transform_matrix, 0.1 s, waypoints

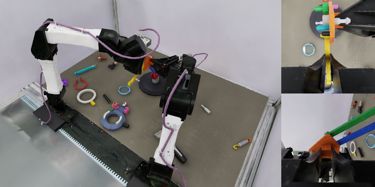R 380 -14 228, 25 97 0, 1 0 -100, 21. L 304 16 211, 74 -1 -67, -1 -100 0, 10. Camera -230 -399 776, 54 42 -73, 60 -80 -1
right matrix: 0.969 0.008 0.247 0.380 -0.247 -0.002 0.969 -0.014 0.008 -1.000 0.000 0.228; gripper: 0.021
left matrix: 0.671 -0.010 0.741 0.304 -0.006 -1.000 -0.008 0.016 0.741 0.001 -0.671 0.211; gripper: 0.010

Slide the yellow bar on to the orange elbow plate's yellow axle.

right matrix: 0.969 0.006 0.246 0.379 -0.246 0.002 0.969 -0.012 0.005 -1.000 0.004 0.228; gripper: 0.001
left matrix: 0.575 -0.009 0.818 0.305 -0.002 -1.000 -0.010 0.016 0.818 0.004 -0.575 0.205; gripper: 0.000
